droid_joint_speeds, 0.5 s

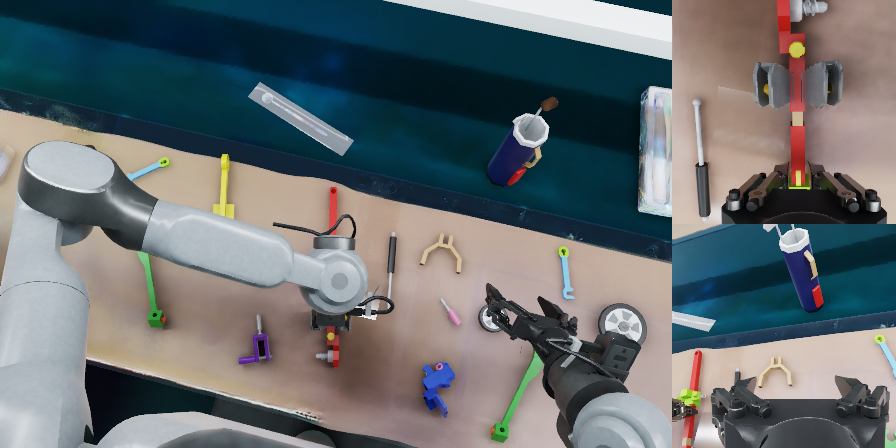R joints 61 -29 -113 142 102 -35 33, 353 -254 188, 61 26 -75, 6 -96 -29, 89. L joints -5 -64 77 -107 42 14 76, 356 35 14, 21 5 -98, -22 97 0, 22. Camera 136 -28 1060, 28 7 -96, 24 -97 0

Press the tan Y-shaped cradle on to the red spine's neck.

[-0.81, 1.87, 0.44, -0.65, 1.14, 0.89, 0.13, 0.00, -0.22, -0.02, 0.12, -0.09, -0.18, 0.10, -0.05, 0.97]
